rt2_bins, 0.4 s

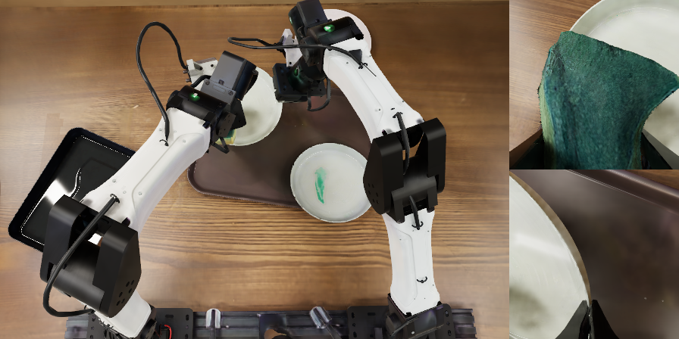R 457 -31 91, 6 36 -93, 17 -92 -34, 2. L 397 104 144, 47 10 -88, 27 -96 3, 52. Camera 29 29 904, 31 0 -95, -1 -100 0

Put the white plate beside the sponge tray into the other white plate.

0 143 102 125 129 135 72 255 128 128 128 128 128 128 224
